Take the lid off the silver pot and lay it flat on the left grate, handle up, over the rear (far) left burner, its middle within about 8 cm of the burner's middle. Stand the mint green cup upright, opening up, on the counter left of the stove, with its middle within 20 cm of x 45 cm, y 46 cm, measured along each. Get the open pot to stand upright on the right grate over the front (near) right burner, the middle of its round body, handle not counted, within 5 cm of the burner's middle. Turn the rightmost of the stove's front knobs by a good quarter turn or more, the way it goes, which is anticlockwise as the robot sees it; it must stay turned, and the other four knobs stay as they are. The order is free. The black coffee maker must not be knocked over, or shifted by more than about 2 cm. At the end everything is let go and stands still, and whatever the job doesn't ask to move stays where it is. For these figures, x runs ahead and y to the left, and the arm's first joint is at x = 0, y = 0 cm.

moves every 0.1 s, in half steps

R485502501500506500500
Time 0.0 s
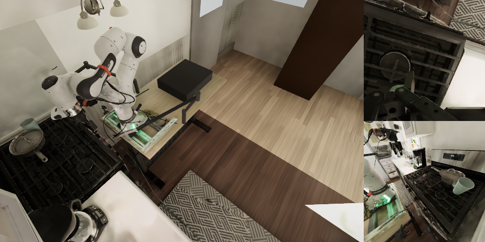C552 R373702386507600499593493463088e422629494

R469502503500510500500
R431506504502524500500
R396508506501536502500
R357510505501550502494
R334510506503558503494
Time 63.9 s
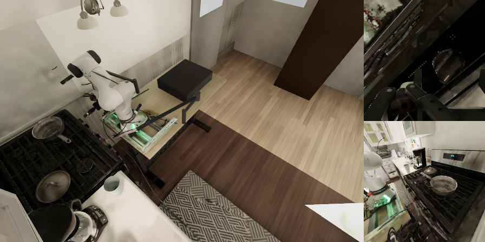C552 R288792485439510421449571548071e337671503

hold
hold
hold
hold
hold
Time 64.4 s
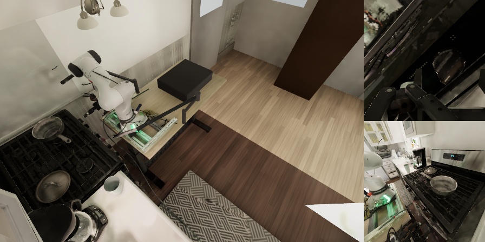C552 R288791485439509421450572547071e338671504

hold
hold
hold
hold
hold
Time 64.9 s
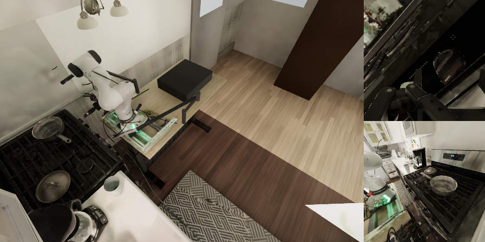C552 R288792485439509421450572547071e338671504

hold
hold
hold
hold
hold
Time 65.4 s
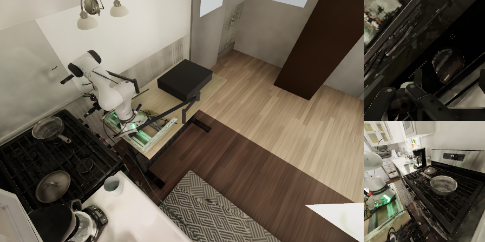C552 R288792485439510421450572548071e338671504

done
